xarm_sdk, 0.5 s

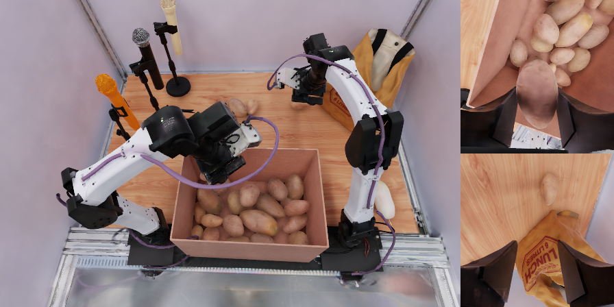R 447 -207 184, 34 15 -93, 94 -8 33, 60. L 109 86 286, 17 -37 -91, -90 -43 1, 51. Camera -200 15 947, 48 6 -88, 3 -100 -5
right.set_servo_cartesian([446.6, -207.1, 183.8, 160.5, -9.5, 88.8])
right.set_gripper_position(562)
left.set_servo_cartesian([108.7, 86.4, 286.5, 179.7, -24.1, -64.2])
left.set_gripper_position(471)

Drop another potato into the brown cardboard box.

right.set_servo_cartesian([494.4, -205.5, 153.5, 162.1, -9.9, 92.8])
right.set_gripper_position(558)
left.set_servo_cartesian([102.6, 88.2, 219.4, 180.6, -19.5, -55.0])
left.set_gripper_position(81)
